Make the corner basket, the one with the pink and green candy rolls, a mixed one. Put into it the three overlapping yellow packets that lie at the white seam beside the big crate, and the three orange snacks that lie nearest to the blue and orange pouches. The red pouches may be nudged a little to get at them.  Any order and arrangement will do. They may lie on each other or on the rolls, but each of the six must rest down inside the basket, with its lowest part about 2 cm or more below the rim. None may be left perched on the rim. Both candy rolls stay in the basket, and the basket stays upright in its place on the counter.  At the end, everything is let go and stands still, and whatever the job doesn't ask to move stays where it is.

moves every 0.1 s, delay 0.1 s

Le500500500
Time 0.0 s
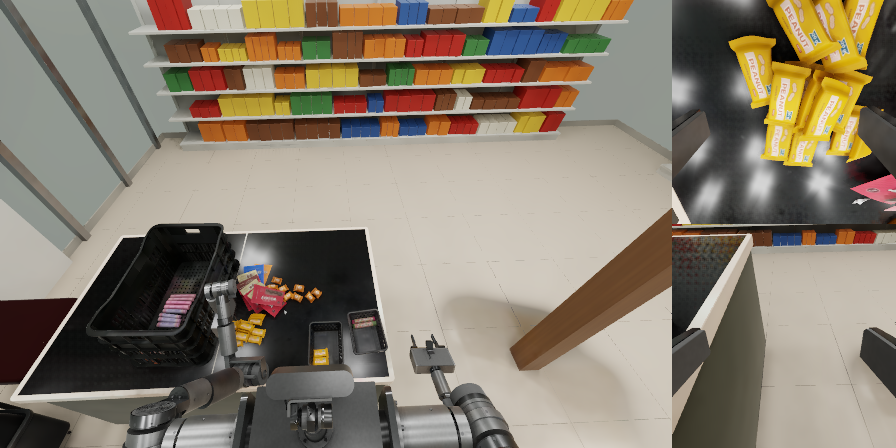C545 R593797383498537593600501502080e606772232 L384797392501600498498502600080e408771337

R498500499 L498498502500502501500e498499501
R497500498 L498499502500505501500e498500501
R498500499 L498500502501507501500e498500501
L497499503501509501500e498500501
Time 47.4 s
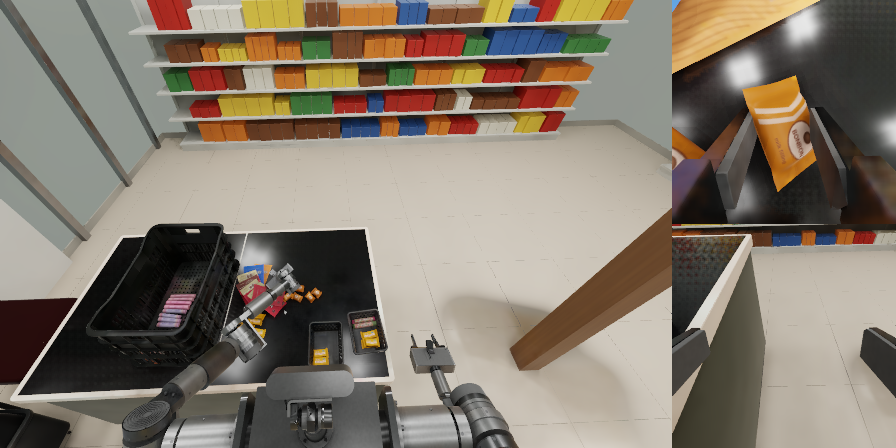C545 R593797383498537593600501502080e606772233 L417819470469584544566485574028e408739365

L500501500500500500507
hold
hold
hold
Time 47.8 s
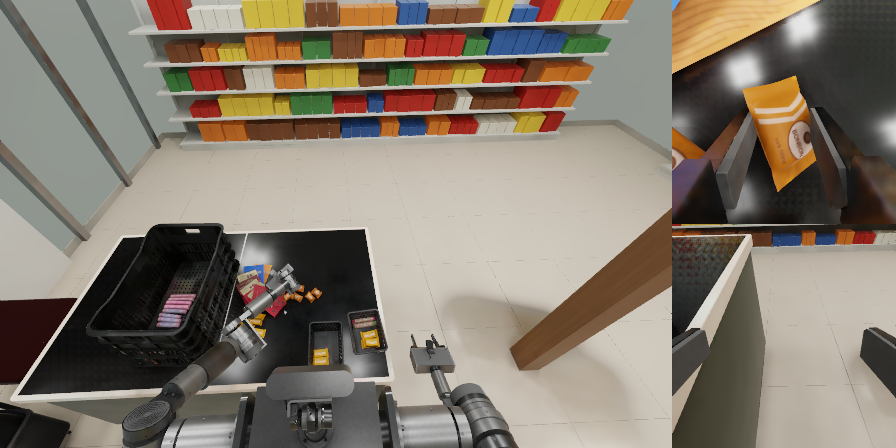C545 R593797383498537593600501502080e606772233 L417819470469584545566485574028e408739365

L500499500497508502500
L500497501494516504500
L499498502494518504500
L498499503494519505500
L498500502495516504500
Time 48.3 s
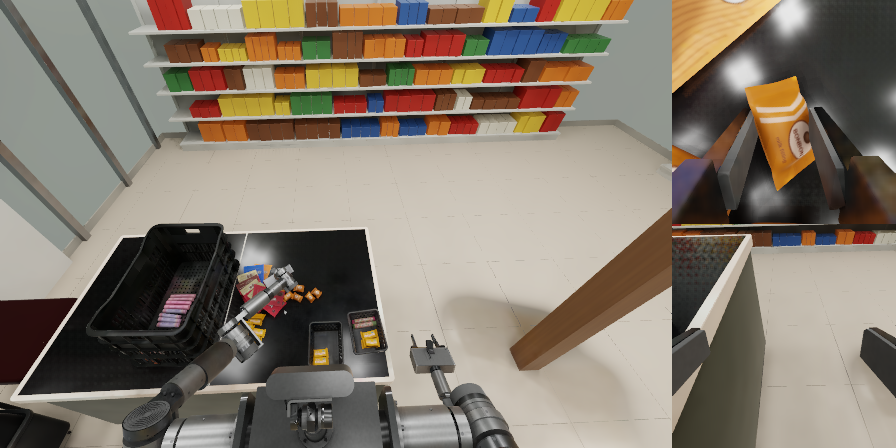C545 R593797383498537593600501502080e606772233 L418819471475586544582495557027e404740365

L498500501496512503500
L498503500498506502500
L498504500
L499503499e499495503
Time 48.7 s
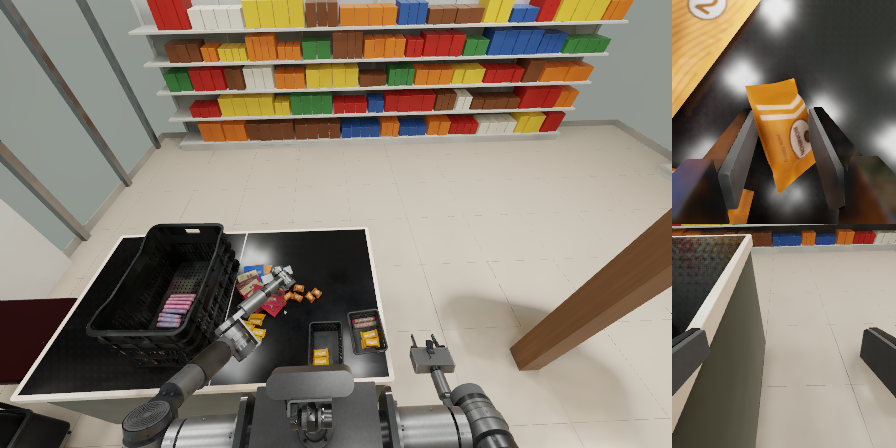C545 R593797383498537593600501502080e606772233 L418819472478587544590500544026e402739365

L499502499e498496503
L497501500
L499502499
L499502498
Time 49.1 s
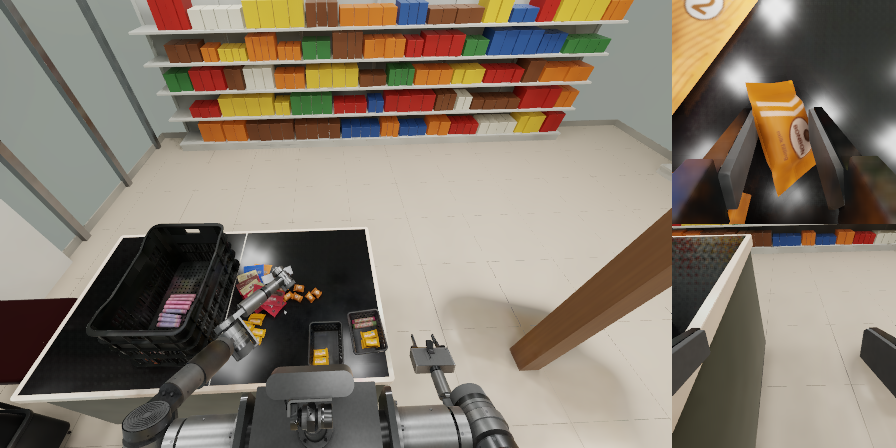C545 R593797383498537593600501502080e606772233 L418819472478587544590500544026e402738366

L499501498
L499501499
L499501499
L499501499
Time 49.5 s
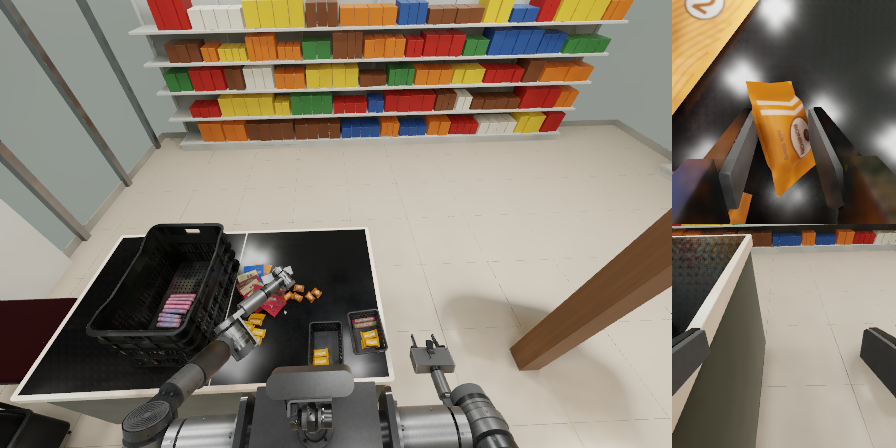C545 R593797383498537593600501502080e606772233 L418819472478587544590500544026e402738366

L499502499499500500507
L499501499
hold
L500500499500500500507
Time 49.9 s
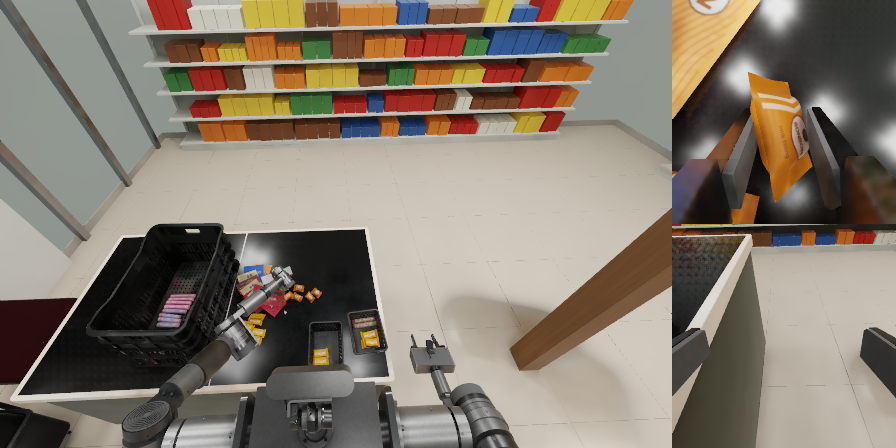C545 R593797383498537593600501502080e606772233 L417820471478587543590501544024e402738366

hold
hold
hold
hold
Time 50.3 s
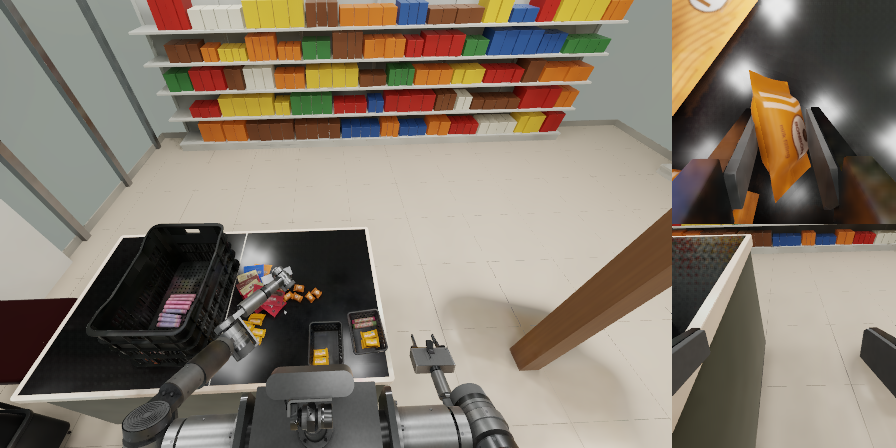C545 R593797383498537593600501502080e606772233 L417820471478588543590501544023e402738366

L500497501
L500495501
L500489501
L500485502501500500507
L500479501
L499474499500500500507
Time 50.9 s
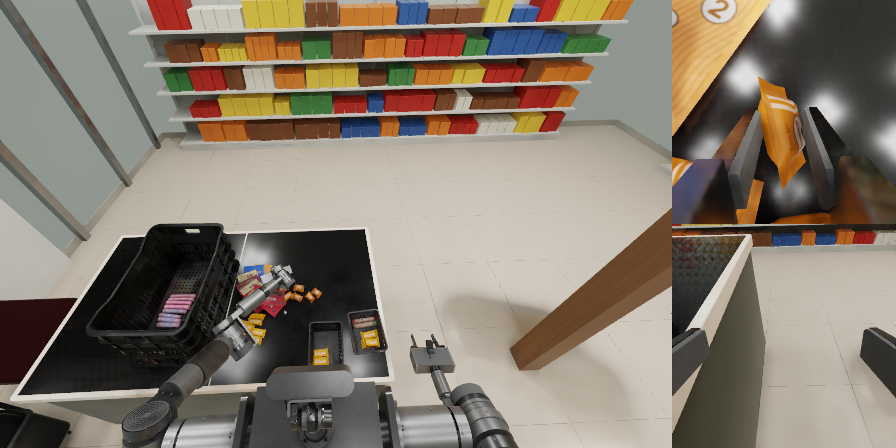C545 R593797383498537593600501502080e606772233 L417816470477588543590501544021e400738366

L500500500
L500500500500500500507
L500495497
L500496501500500500507
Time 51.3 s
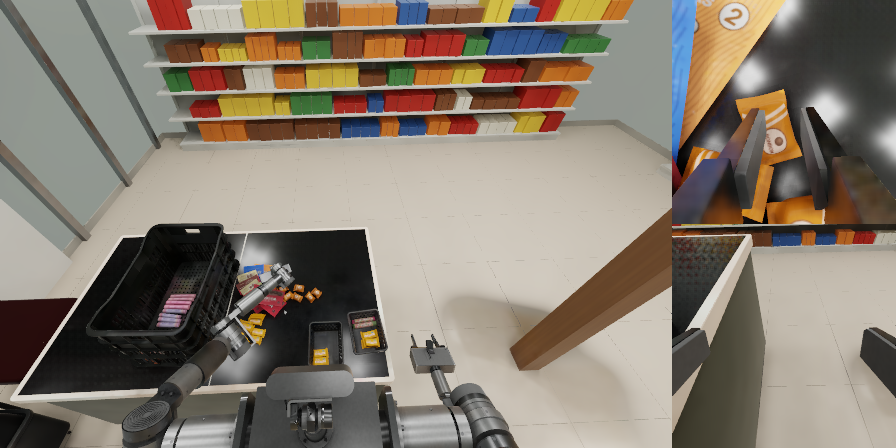C545 R593797383498537593600501502080e606772233 L417813469478588542589502545018e398738366

hold
L500499500500500500507
hold
L500499501501500500507
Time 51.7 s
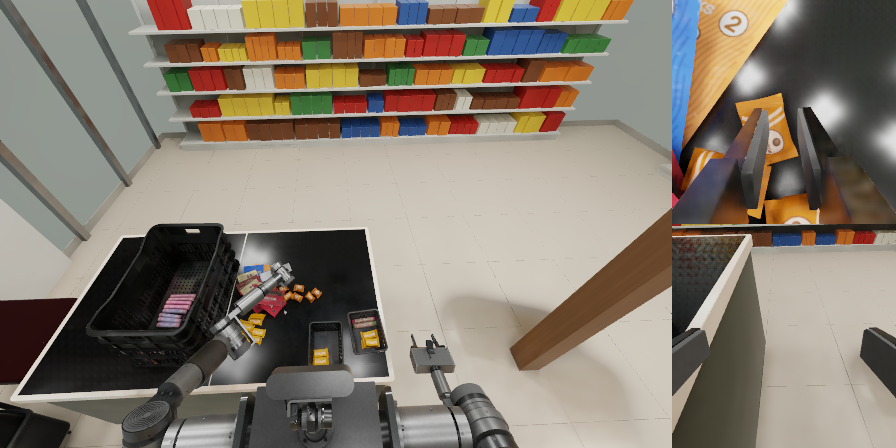C545 R593797383498537593600501502080e606772233 L417812470477588542589502545015e398738366

hold
L500501499500500500507
hold
L500500500500500500507
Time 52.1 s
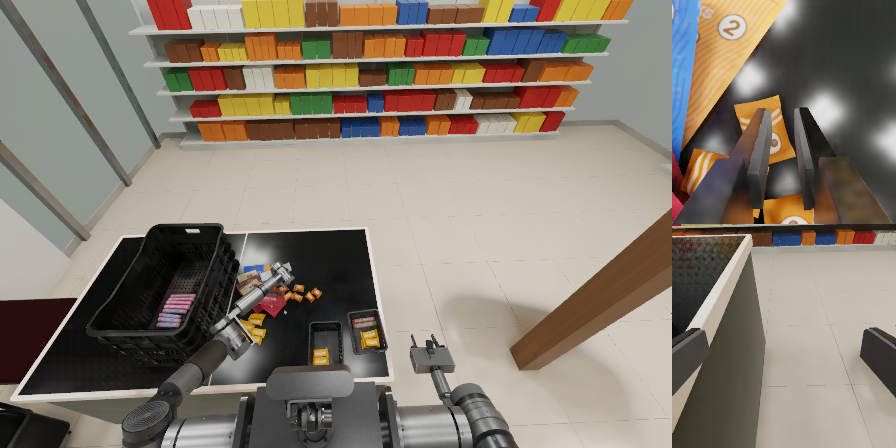C545 R593797383498537593600501502080e606772233 L417811470478588543590501545012e398738366

hold
L500500500500500500507
hold
L500500500500500500507
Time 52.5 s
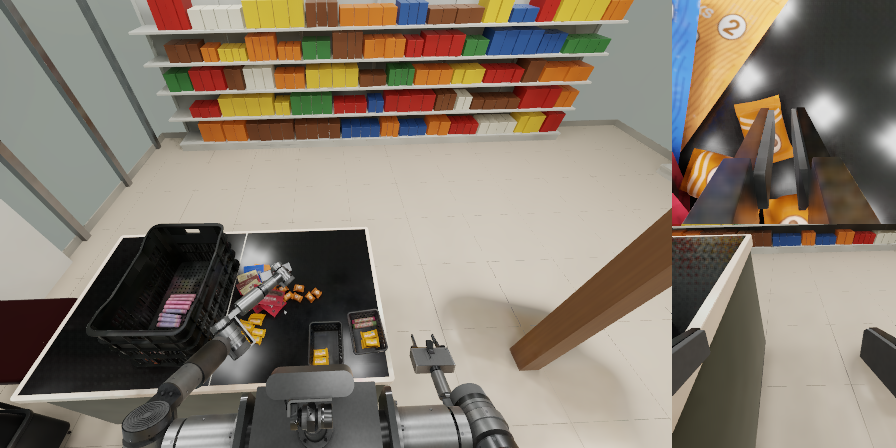C545 R593797383498537593600501502080e606772233 L417811470478588543590501545008e398738366

hold
L500500500500500500507
hold
L500500500500500500507
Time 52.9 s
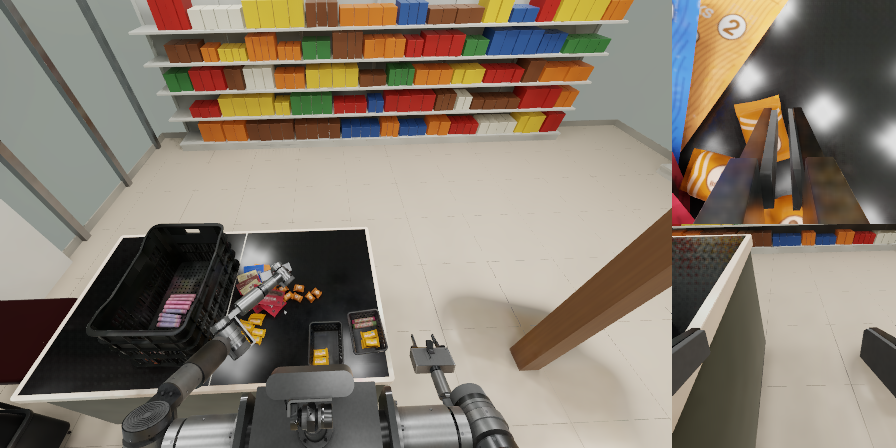C545 R593797383498537593600501502080e606772233 L417811470478588543590501545005e398738366

hold
L500500500500500500507
hold
L500500500500500500507
